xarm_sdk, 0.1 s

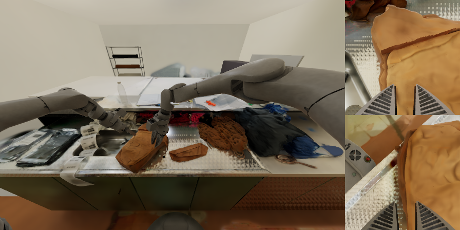R 491 140 159, -11 31 -94, 70 69 15, 25. L 588 314 159, 33 -36 -87, -54 -83 14, 25. Base. Camera 63 24 661, 84 0 -54, -1 -100 0
right.set_servo_cartesian([490.9, 139.7, 158.9, 170.8, -17.1, 137.3])
right.set_gripper_position(179)
left.set_servo_cartesian([587.6, 314.3, 158.5, 170.8, -28.0, -28.9])
left.set_gripper_position(181)
base.move(0.0, 0.0, 0.0)

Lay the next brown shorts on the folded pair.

right.set_servo_cartesian([491.7, 155.9, 142.4, 170.8, -16.7, 138.4])
right.set_gripper_position(194)
left.set_servo_cartesian([591.9, 334.3, 143.9, 170.5, -27.7, -27.8])
left.set_gripper_position(190)
